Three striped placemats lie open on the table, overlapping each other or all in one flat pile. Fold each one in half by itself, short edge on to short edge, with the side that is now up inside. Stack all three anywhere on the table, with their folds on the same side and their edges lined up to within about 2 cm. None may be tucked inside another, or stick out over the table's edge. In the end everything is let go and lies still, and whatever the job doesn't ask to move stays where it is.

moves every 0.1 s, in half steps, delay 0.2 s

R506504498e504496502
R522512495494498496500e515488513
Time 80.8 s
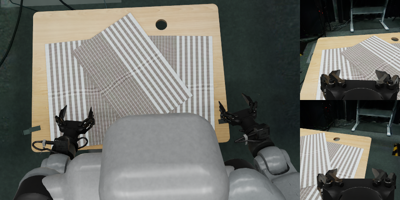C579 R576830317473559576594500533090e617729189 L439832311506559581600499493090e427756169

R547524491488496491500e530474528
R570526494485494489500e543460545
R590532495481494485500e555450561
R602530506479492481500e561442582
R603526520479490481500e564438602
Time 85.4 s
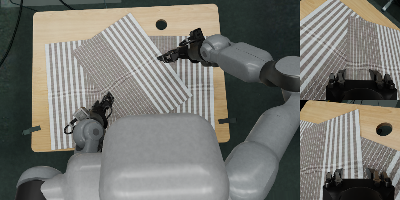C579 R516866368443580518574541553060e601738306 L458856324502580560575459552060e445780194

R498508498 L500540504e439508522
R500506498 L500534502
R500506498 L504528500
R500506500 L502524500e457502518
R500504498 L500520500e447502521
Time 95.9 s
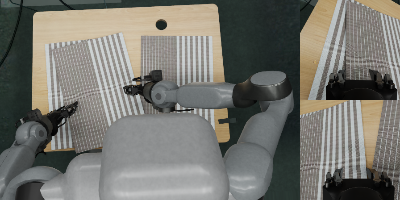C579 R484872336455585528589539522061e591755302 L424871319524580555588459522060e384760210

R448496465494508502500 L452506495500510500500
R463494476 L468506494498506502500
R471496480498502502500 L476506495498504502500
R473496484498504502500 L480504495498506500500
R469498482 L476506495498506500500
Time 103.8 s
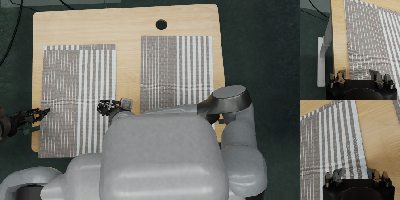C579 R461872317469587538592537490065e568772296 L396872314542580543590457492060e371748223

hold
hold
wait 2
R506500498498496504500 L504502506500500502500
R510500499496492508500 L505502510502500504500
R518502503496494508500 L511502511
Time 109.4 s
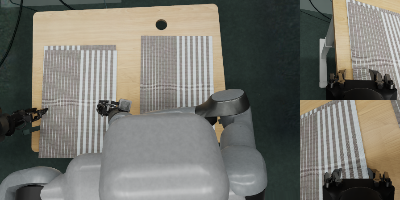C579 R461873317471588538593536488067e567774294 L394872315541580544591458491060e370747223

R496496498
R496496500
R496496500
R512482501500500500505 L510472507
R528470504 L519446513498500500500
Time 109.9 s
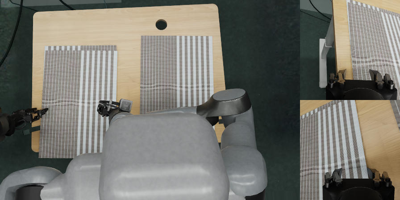C579 R462872316471588538593536489066e568773294 L394872315541580544590458491060e370747223

R526480508 L519454515
R545486517502500500500 L537474520498504500500
R561480520504500500500 L557486521492502500500
R579478527506502500500 L574476536494502498500
R553488517 L549484525
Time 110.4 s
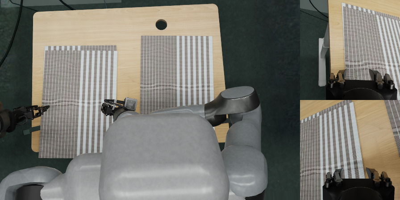C579 R467867317469587538592537490061e574770295 L399865317540582541591459493060e368743223

R557492519504500498500 L549488525500502500500e499502522
R563486522506498500500 L555492525496502502500e500508528
R580486531508500500500 L572484532494504500500
R559494519 L549488525
R559496519504502498500 L549490525
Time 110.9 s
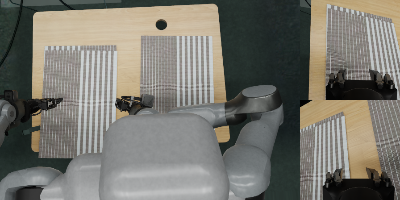C579 R478863321467585541592539492061e587765295 L411862323540583537591459493060e369746227

R563490524506500500500 L555494525496502502500e504510534
R580490531508500500500 L576488533e505514546
R559494521 L547490523
R561496520 L547494521498502500500
R565492524504500500500 L555496525494500500500
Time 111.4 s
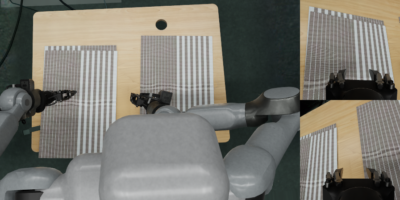C579 R494860326466582545591541494061e601757291 L425860330540585534591459494060e372751234

R582494533506502498500 L574490536e515520547
R559498521506502496500 L547492523e498496542
R557500521 L543496519500504502500
R565498524 L553498523
R584498533502502498500 L574494532498500500500
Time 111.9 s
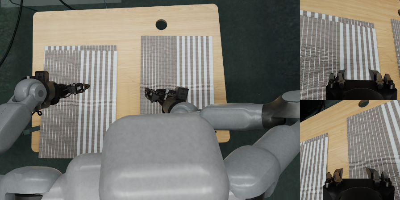C579 R506858331465581548591542496061e611750287 L438860335541586532591459495060e375755242

R561498526 L545496519e506502538
R561502526 L545494523e501494544
R564502530 L547502523
R584504539 L570502530
R560502528 L539504518
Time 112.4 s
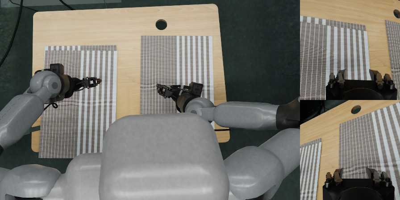C579 R519858335464580548591542497061e618744283 L451859341540586531591460495060e378759250

R560504528502500498500 L533506520e508498539
R564504530 L543510523500496502500e515500549
R588508541 L560510528
R560504530 L535510516
R558504529502500498500 L533510520498496500500
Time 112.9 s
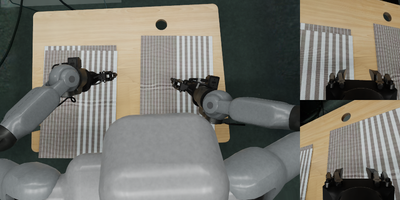C579 R531858341463580548590543498061e623738279 L464859346540586531591459495060e384763258

R562506532 L541516524e525502548
R586510541 L564512530e533502558
R558506529 L529512520
R556508529500500496500 L531514520500496502500
R558512531 L541520524
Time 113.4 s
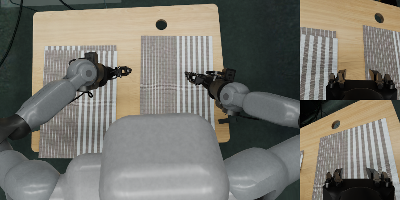C579 R546860348463580548591543499061e627733276 L479860352541586531591458496060e392766269

R574514542 L559518525e541506546
R556510529 L531516520e524492541
R541516522 L513522517
R531522520 L513528515
R527524518 L515528513
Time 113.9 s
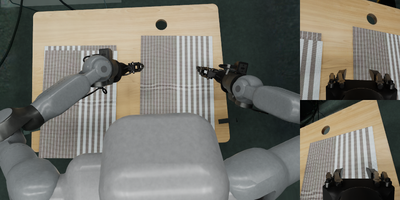C579 R558863354463580547591542500061e627732276 L490863356540586532591458498060e400768276

R521520511 L507524512
R519518509 L503520510e511490525
R518516507 L502516508e506488526
R514514507 L497514510
R514512507 L502514508
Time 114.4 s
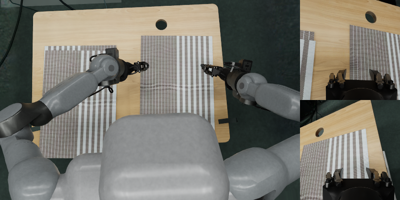C579 R562867357463580548591542500061e626734277 L495868358540586532591458498060e405769280

R514512505 L502514508
R514512505 L502514508
R510510503 L496512508
R508506502 L494508506e499490514
R506504500 L492504506e497488512
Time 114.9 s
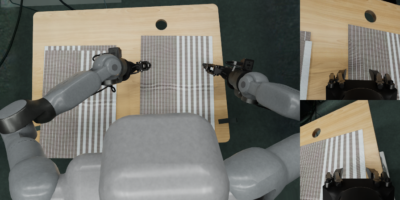C579 R564869359464580548591542500061e625735278 L497870359540586532591458498060e407769282

R506502500 L490504505
R504502500 L488506503
R504502500 L488506503
R504502500 L492504504
L496502502
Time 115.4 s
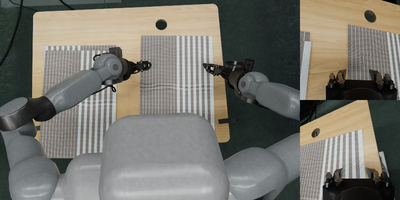C579 R565870359464580548591542500061e625735278 L497871360540586532591459498060e407768284

hold
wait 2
R502506500 L500504500
R504510500 L502506500
R502512500 L502510500500498500500
R502512500 L504508498
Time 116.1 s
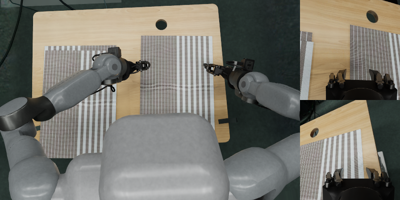C579 R565870359464580548591541499061e625735278 L496871360539586532591459498060e407768284

R500512500 L504512496
R500514500 L504514496
R498510498 L502512496e504496508
R498506496 L500508494e500494508
R500500500 L500500500
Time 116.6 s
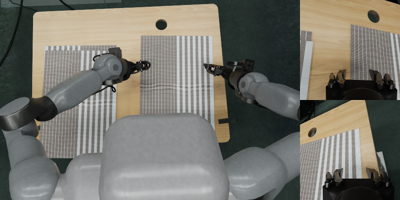C579 R566873360464580548591541500061e624737279 L497873361539586533591458499060e409768284

hold
hold
hold
R498502496 L502502494
R498504492 L503504490
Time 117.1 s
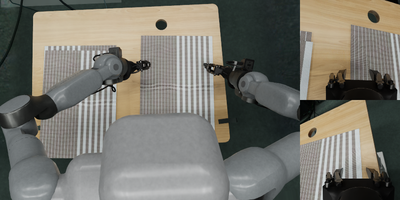C579 R566873360464580548591541500061e624737279 L497873361539586533591459499060e409767286

R498504494 L503504490
R498504494 L503504490
R498504494 L503504490
R498504494 L503504490
R498504494 L503504490
R498504494 L503504490
R498504494 L503504490
R498504494 L503504490
R496500494 L505500490
R494498494 L507498490
R492498494 L509498490
R494498498 L513498491
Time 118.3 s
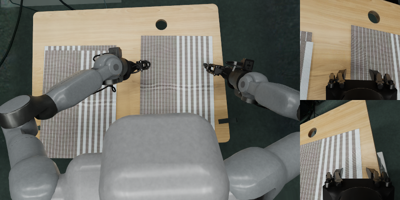C579 R565873360464580548591541499061e624737279 L496873361539586533591459499060e409767286

R492500500 L519500491
R488500501 L523500491
R486500501 L521500491
R484500499 L514502495
R486500499 L512502495
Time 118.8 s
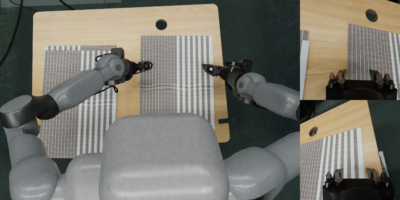C579 R564873359464580548591541499061e623737279 L499873360539586533591459499060e410767286

R486500499 L510502497e502494508
R488500497 L508500494e500494508
R488500497 L508500494
R488500497 L508500494
R488500497 L508500494
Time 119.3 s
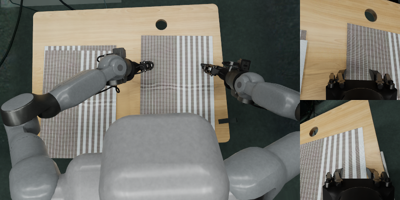C579 R563873360465580548591541499061e623738280 L500873360538586533591459499060e410767287

R488500497 L508500494
R488500497 L508500494
R488500497 L508500494
R488500497 L508500494
R490494495 L506494494
R492490496 L504490494
R495490488500502502500 L510490493500506498500
R503490484502508500500 L518488493500510496500
R510494465502514500500 L528490494500516498500
R511496449500518502500 L530494494502522498500
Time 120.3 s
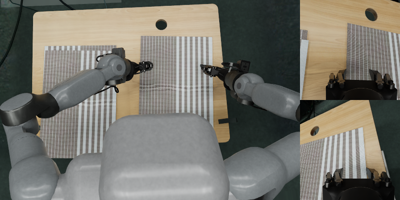C579 R562872358465580548591541499061e624737279 L499873360538587532592460499060e410767287

R514500437498522502500 L534496494502524498500
R510498432500524502500 L533498492500524498500
R508498432500524502500 L537496492500526500500e524476537
R506498430500522504500 L537496492500526500500e526474542
R499498456500512504500 L526496496500516500500
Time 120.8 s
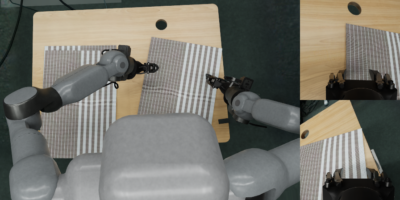C579 R568872346477580555589540480061e627736272 L506872358545586524589459480060e413764292

R496498462498510502500 L524498493500512498500
R500494468500514502500 L527498490500516498500
R498496464500514502500 L527498492500516498500e522478529
R495496480500506502500 L520496497500508498500e514478527
R491496483502504502500 L514498497500508500500
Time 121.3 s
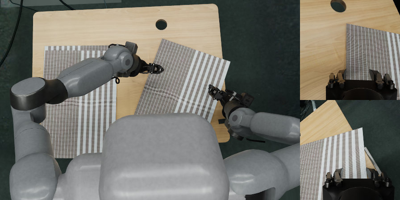C579 R570872335483580557586540468061e629735268 L510872357548586518586459468060e417761298

R497494486502506502500 L518498493500508500500
R495496482500506502500 L520498493500508500500
R497496488502506502500 L518496493498508498500e515484517
R495496490502506502500 L516496493498508498500e513482519
R493496490 L514498495500506500500
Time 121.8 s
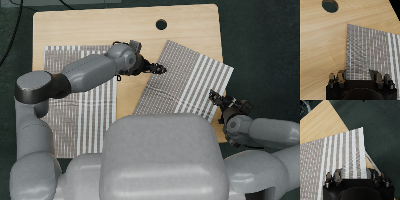C579 R572872329488580558583540462061e629736267 L514872356549586514583459462060e420757302

R493494490500504502500 L514498495500506498500
R494494492502504502500e503506484 L516498495500506498500
R492494498e501506484 L512498495e509488511
R494496502 L510498495e505490510
R494494506 L508498494
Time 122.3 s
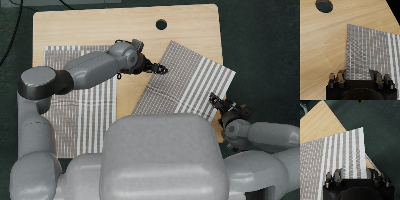C579 R572872326490580559581541458061e630736265 L515872356549586512581459458060e423755305

R494494508 L508496494
R494494508 L508496496
R494494508 L508496496
R496494506 L508498494
R498496504 L506498496
hold
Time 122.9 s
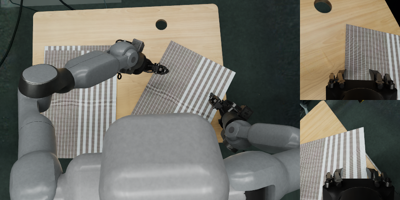C579 R571872326489580559581541459061e630737264 L516872356550586511581459458060e423754306

hold
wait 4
R519460491 L478458495502502500489
R533420484 L458416492504506498489
R545416477504490492500 L467418482512516495492
R548430473511480485500 L490444463520524495500
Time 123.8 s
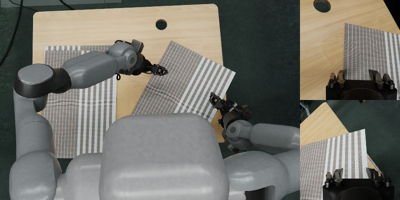C579 R572867326489580559581542459061e631733263 L513867354550586511580459457054e419752306

R536460472507484488500 L499476456514520497500
R530468470507484488500 L494482458516522497500e470470500
R526466469513476485500 L494480458524528495500e466468498
R532464462513472481500 L489484445526530498500
R537464458513472481500 L493486442526528498500
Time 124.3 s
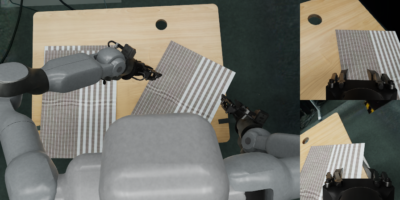C579 R579853322487576564589537474061e636719256 L510857349555582515571464440050e406743305

R538456460513474481500 L495484444528528498500
R541452456511476483500 L493484444526526498500
R532466468507486488500 L494490460516516499500
R532464468507484488500 L492492459516514501500
R528452468511478487500 L489486455526518502500
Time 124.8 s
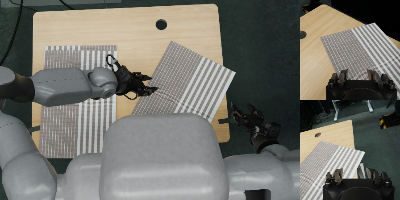C579 R587841313482569570597523503061e638706249 L507853335561576521552482416050e397739301

R532462468507484486500 L489490455518516501500e473500476
R532462468507484486500 L491490451518514501500e473504474
R530450466511480487500 L489486451524514499500
R532458466509484488500 L491492445518514501500
R519482479502494494500 L488494439522514503500
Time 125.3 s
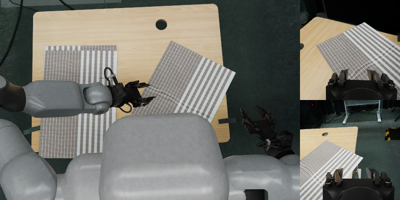C579 R592831308478565573597512519061e638696245 L505850328563573527542498409050e392738298

R506498492 L486488435532518504500
R500502496 L483492415530520506500
R500502496e499498486 L485492419530518506500e480516469
R498502496e499500484 L490494425532518506500e484522469
L490498427532518508500
